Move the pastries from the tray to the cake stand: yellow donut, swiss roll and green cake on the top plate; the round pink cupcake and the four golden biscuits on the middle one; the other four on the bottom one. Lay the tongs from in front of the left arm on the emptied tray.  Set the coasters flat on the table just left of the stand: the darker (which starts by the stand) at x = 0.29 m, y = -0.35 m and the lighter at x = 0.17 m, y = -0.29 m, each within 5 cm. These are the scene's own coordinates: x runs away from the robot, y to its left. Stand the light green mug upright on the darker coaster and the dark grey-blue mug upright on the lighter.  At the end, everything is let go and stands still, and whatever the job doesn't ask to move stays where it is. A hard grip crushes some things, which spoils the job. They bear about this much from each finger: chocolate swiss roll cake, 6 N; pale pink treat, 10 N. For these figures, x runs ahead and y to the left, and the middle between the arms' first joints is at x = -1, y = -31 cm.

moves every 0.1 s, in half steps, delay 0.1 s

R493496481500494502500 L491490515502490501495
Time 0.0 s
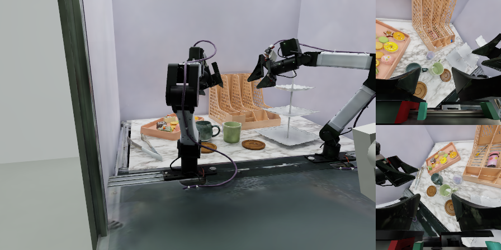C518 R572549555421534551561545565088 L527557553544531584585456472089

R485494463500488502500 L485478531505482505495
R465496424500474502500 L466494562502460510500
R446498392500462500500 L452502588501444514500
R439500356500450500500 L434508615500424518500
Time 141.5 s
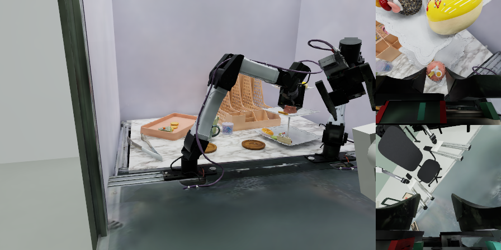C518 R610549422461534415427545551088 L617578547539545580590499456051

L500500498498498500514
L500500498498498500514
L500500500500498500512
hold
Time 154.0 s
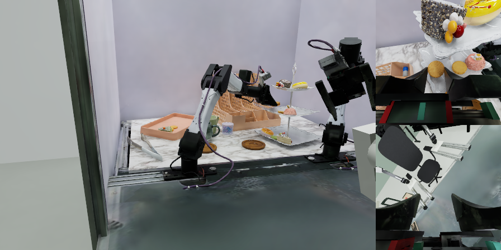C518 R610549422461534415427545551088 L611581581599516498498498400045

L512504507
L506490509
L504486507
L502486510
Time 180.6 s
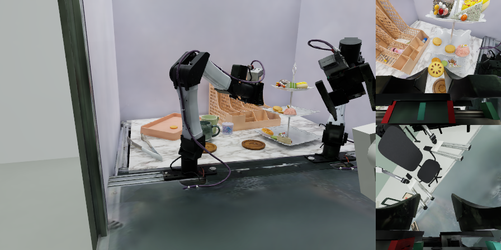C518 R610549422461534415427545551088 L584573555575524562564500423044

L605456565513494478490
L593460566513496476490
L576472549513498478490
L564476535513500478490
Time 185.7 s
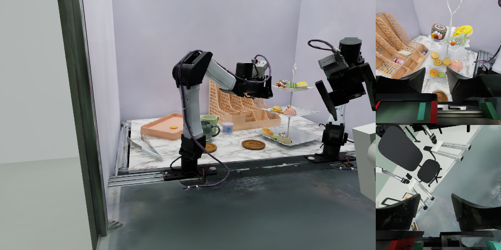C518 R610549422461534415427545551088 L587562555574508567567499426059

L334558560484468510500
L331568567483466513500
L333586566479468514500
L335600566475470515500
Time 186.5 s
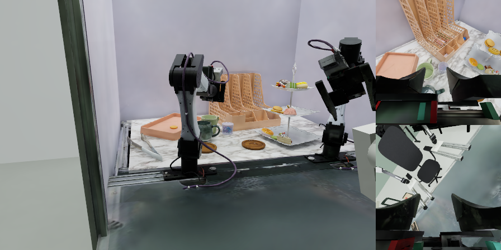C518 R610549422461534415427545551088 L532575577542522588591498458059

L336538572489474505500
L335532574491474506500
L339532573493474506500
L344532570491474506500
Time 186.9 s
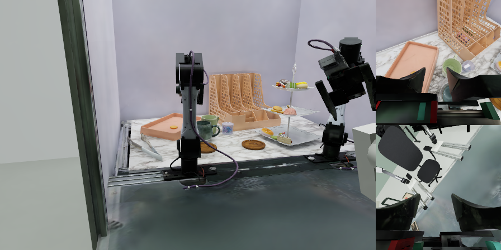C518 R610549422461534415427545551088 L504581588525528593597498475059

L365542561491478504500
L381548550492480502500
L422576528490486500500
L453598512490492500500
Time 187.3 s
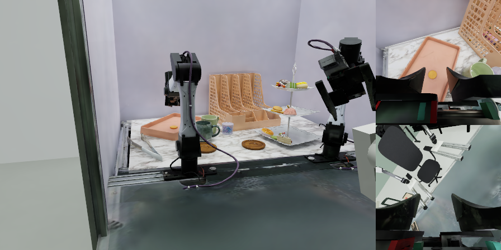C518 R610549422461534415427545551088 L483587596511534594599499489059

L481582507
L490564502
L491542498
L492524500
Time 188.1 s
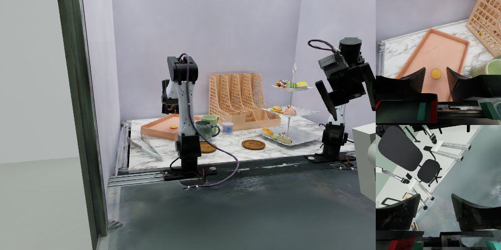C518 R610549422461534415427545551088 L479597598509535593600500490059

L494524493
L495518495
L498508499
hold
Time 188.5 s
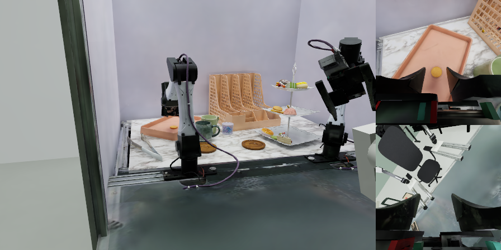C518 R610549422461534415427545551088 L478600597509537593600499491059

hold
hold
hold
hold
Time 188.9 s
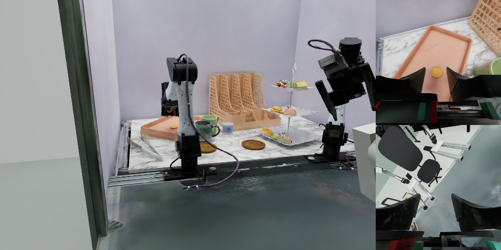C518 R610549422461534415427545551088 L478600597508536593600499491059

L502516500
L502530500
L500556502
L500572502
L501566504
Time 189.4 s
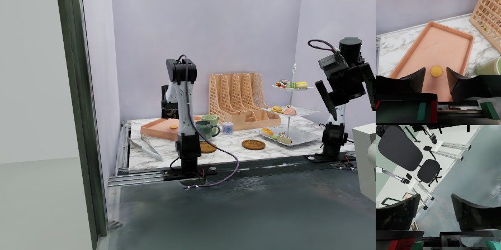C518 R610549422461534415427545551088 L478606597509538592600499491059

L499554504
L500526508508500500500
L499508511511500501500
L500504506
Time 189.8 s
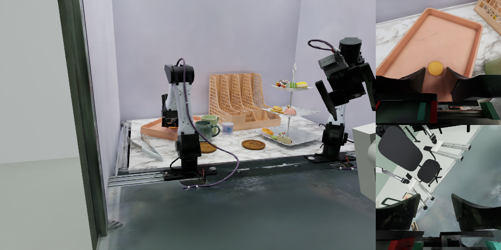C518 R610549422461534415427545551088 L479615597509538592600499491059

L500504502
L502504500
L501504498
L501504498
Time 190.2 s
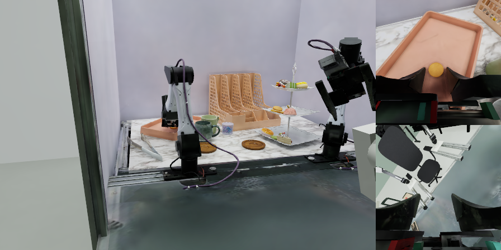C518 R610549422461534415427545551088 L478615598509535593600499491059

L501504498
L501504498
L501504498
L501504498
L501504498
L501504498
L500504500
L500504500
L500500498498500499461
L502496500498500499461
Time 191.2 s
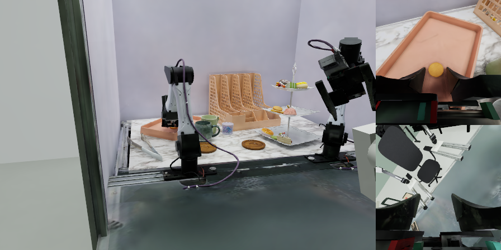C518 R610549422461534415427545551088 L478615598509535593600499491054

L500496500498500499471
L500496500498500499481
L500496498498500499481
L500496500498500499481
L500496500
L500496500
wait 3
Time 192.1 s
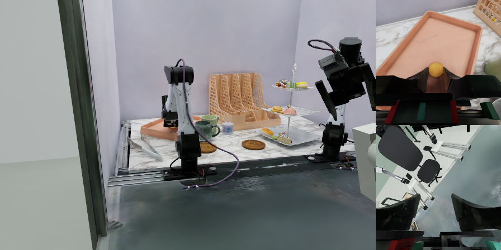C518 R610549422461534415427545551088 L479615598509536593600499491041

hold
hold
hold
hold
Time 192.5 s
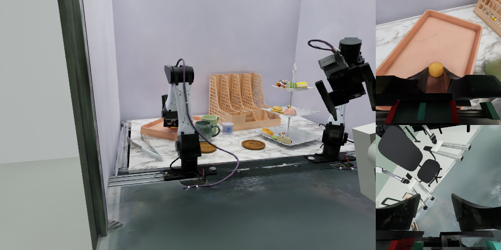C518 R610549422461534415427545551088 L479615597509537593600498491041

hold
L497428511514500505490
L493358522525500508490
L497324519525502508490
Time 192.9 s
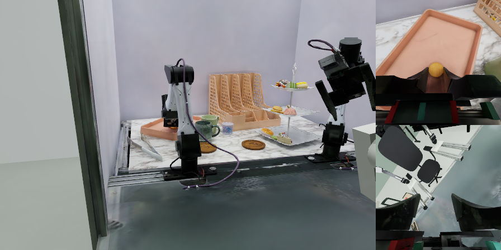C518 R610549422461534415427545551088 L479614597509538592600498491041

L501300520529502509490
L532326504522514507490
L562370485510524506490
L613422464499538502490
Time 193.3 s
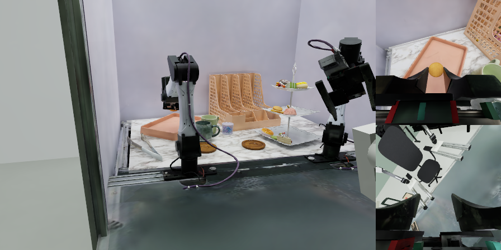C518 R610549422461534415427545551088 L479588598510528595599501489041

L650448450495550503490
L683452450499558504490
L694450450503562505490
L691448455508560506490
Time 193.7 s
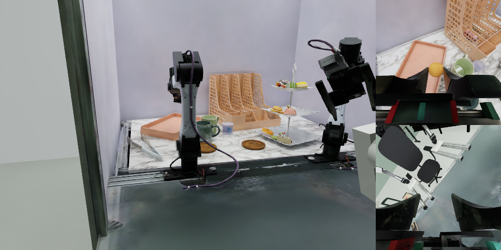C518 R610549422461534415427545551088 L500579591531532590595498468041

L687444457512558505490
L686460462508558506490
L686470468507556504490
L685462466509556504490
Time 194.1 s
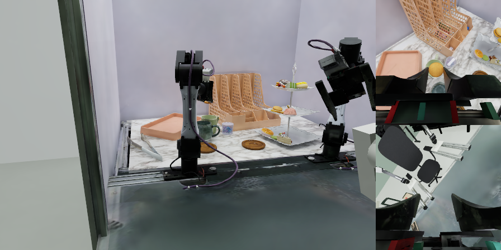C518 R610549422461534415427545551088 L528576583555535576582496442041

L687460464511556503490
L686458462511556503490
L688452461513556501490
L683456467514552499490
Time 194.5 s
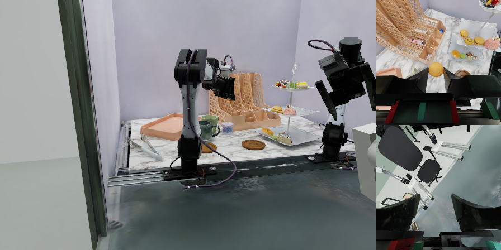C518 R610549422461534415427545551088 L556571575574535557562496422041

L679462474514548499490
L662480497512534499490
L648492517512524499490
L628506534512514499490
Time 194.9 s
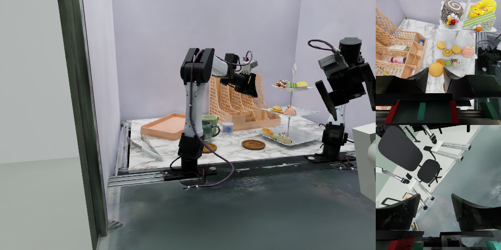C518 R610549422461534415427545551088 L582567571586534539543496410041

L610512545512504497490
L584532541510500498490
L568548533508498500490
L552550526510496498490
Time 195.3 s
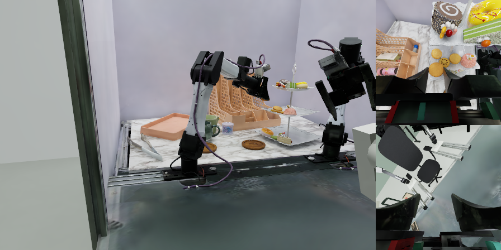C518 R610549422461534415427545551088 L596573574587537533538495408041

L548542527511496495490
L544524526515498492490
L541516523516498492490
L535506518516500492490
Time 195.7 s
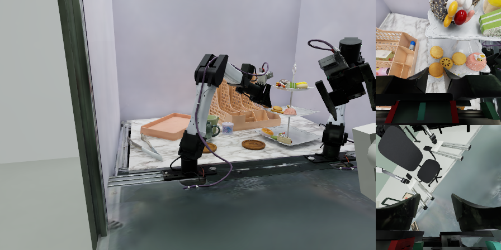C518 R610549422461534415427545551088 L600581576585540533539494408041

L531498515515500492490
L528494512515500492490
L525496510513500493490
L525496510513500493490
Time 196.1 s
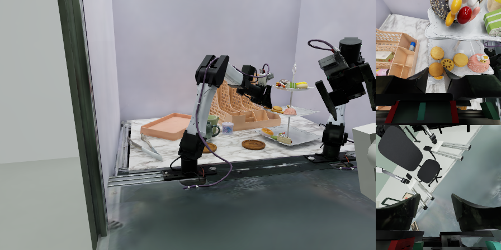C518 R610549422461534415427545551088 L601582577586539534539494408041

L523496511513500495490
L521498509511500495490
L515496509509500496490
L508492508509500496490
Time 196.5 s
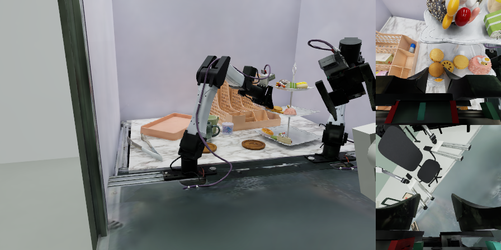C518 R610549422461534415427545551088 L603583577586537535539496408041

L501490506507498496490
L499494504
L498502499
L497502497
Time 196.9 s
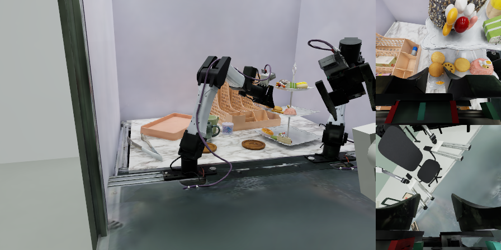C518 R610549422461534415427545551088 L604582579587534537539499408041

L497500497
hold
L499498496
L499498496
L499498496
L500496498
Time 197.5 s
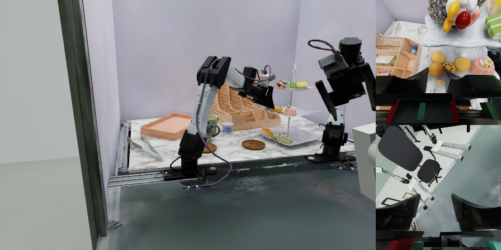C518 R610549422461534415427545551088 L604583578586534537540498408041

L500494498
L500494498
L500494498500502500514
L500494498500502500513
L500494498500502500512
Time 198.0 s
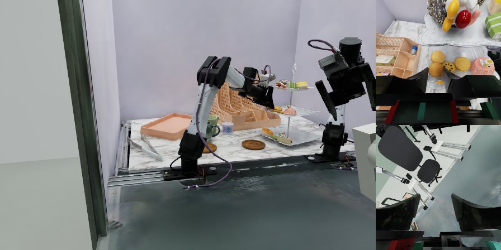C518 R610549422461534415427545551088 L604583578586534537540498408046

L500494498
L500494500
L500492500
L500492500
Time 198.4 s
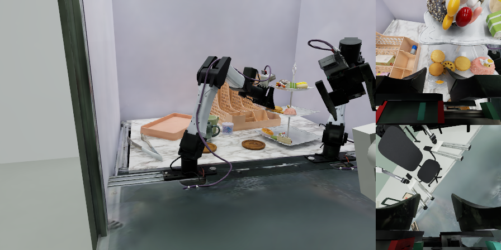C518 R610549422461534415427545551088 L604583578586535536540498408053

L502492500
L502490501
L500490502
L500490502
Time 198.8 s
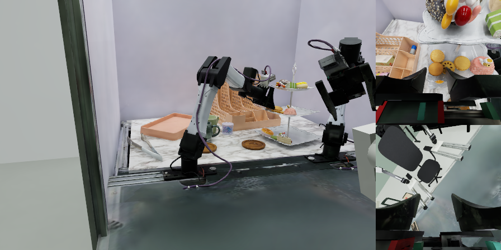C518 R610549422461534415427545551088 L604583578586535536539498408053

L500492502
L501492504
L501492504
L501492504
L500494502
L499496502
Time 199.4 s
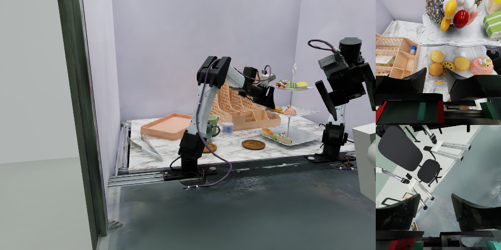C518 R610549422461534415427545551088 L604583578587535536539498408053

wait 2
L483448490507498494500
L466396478516498488500
L451386469514500490500
L442404465511500493500
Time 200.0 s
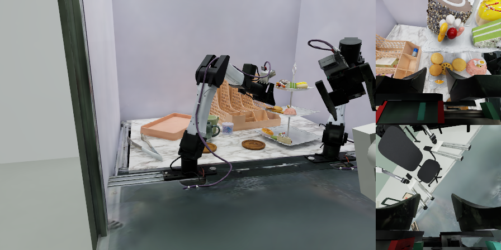C518 R610549422461534415427545551088 L603574576588530537538501408053

L421464464
L405528466488498511500
L395580460473490523500
L394586456464484528500
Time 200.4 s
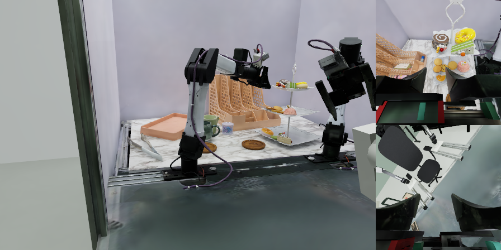C518 R610549422461534415427545551088 L592556571589522539539507408053

L420604460451470537500
L441626471437458547500
L449644469427442555500
L449646461418434560500
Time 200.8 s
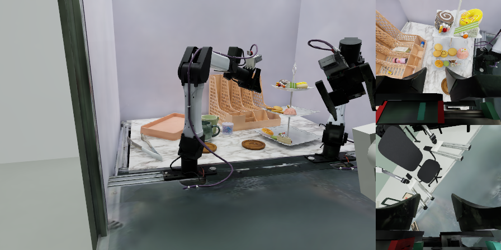C518 R610549422461534415427545551088 L580561565581539544549498413053

L444642448417428564500
L435640444417424566500
L426642444420424567500
L422642437420424567500
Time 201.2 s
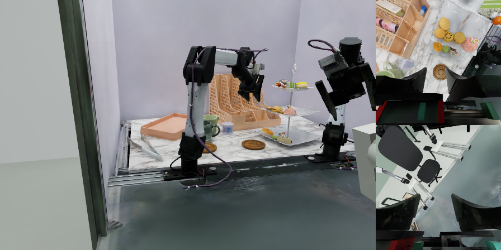C518 R610549422461534415427545551088 L577572559555570545572487432053

L419648430426430566500
L418646426432438564500
L431642437447452552500
L447634453461466543500
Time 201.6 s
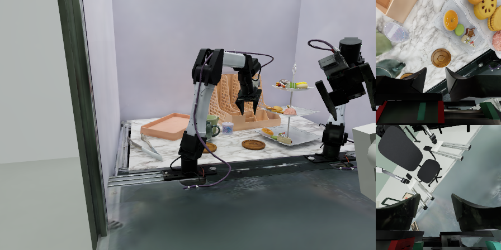C518 R610549422461534415427545551088 L570586552528590532589488456053

L466608471476478529500
L471596476483486523500
L479578483488490519500
L483564488492492516500
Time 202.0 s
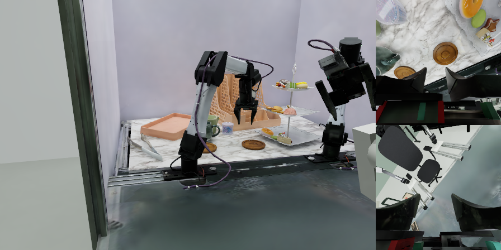C518 R610549422461534415427545551088 L566597547514596522595493469053

L485556489492494516500
L483554488492494516500
L482554484490494519500
L482554484490494519500
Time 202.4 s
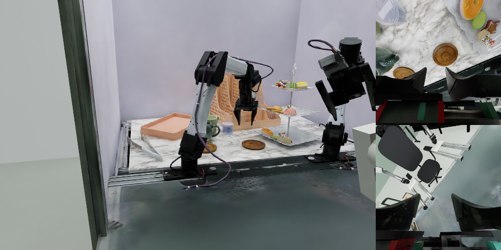C518 R610549422461534415427545551088 L566597548515596523595493469053

L482550486490496517500
L485534489493498512500
L488512495497498505500
L493496498
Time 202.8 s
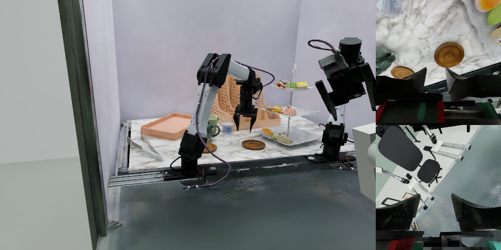C518 R610549422461534415427545551088 L565604546507598519596499471053

L498492499
L498490500
L500490500
L500490500
L500490500
L500492500
L500492500
L500492502
L500492502
L500494502
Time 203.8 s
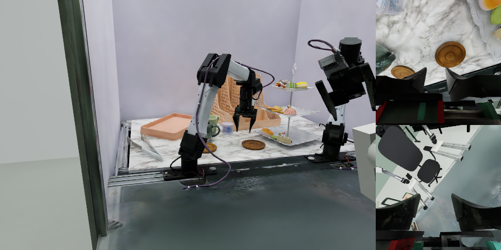C518 R610549422461534415427545551088 L564605546506598519596500472053

L502496500
hold
hold
hold
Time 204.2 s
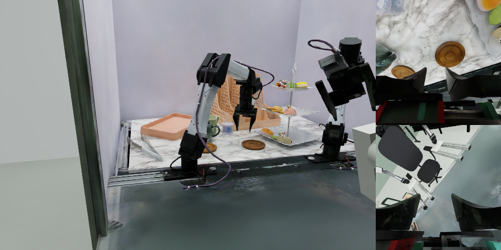C518 R610549422461534415427545551088 L564604546506598519596499472053

hold
L500514502500500500482
L500530502500500500482
L501554504500500500486
L503576505
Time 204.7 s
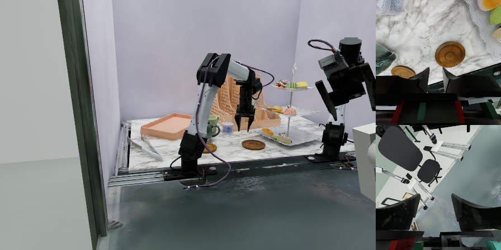C518 R610549422461534415427545551088 L564605546506598519596499472035

L506578509
L512576514
L512566514
L509560512
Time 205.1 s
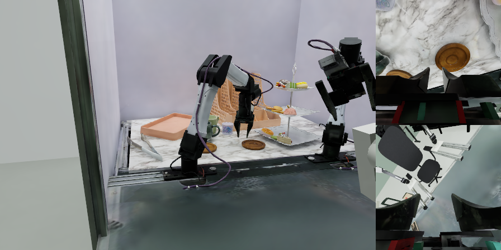C518 R610549422461534415427545551088 L564612545507598520596499472035

L506550507
L503542505
L503536503
L500536502
